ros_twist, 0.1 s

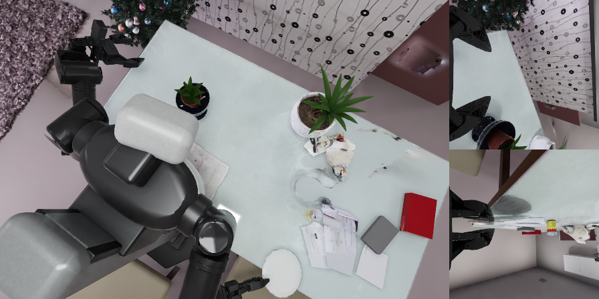R -77 -506 68, 74 -65 -18, 14 -12 98, 15. L 379 444 233, 75 -30 -59, -38 -92 -2, 92. Camera 52 -214 1199, 18 13 -97, 58 -82 0

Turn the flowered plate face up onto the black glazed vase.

right_twist: {linear: {x: 0.007, y: -0.009, z: 0.034}, angular: {x: 0.00, y: 0.00, z: 0.00}}
right_gripper: {position: 0.000}
left_twist: {linear: {x: 0.000, y: 0.000, z: 0.000}, angular: {x: 0.00, y: 0.00, z: 0.00}}
left_gripper: {position: 0.092}
